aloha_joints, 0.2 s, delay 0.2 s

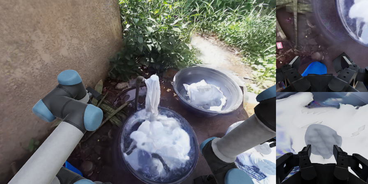R joints -259 -81 131 -139 -90 -56, 209 -724 166, 0 0 -100, -39 -92 0, 48. L joints -204 -116 117 -89 -91 17, 322 331 417, -4 0 -100, -66 -75 2, 85. Camera -46 80 1026, 66 -1 -75, -5 -100 -3
[-3.567, -2.031, 2.044, -1.553, -1.589, 0.291, 1.00, -4.526, -1.420, 2.279, -2.433, -1.571, -0.982, 0.56]

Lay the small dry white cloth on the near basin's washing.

[-3.567, -2.031, 2.044, -1.553, -1.589, 0.291, 1.00, -4.524, -1.369, 2.282, -2.486, -1.571, -0.981, 0.51]
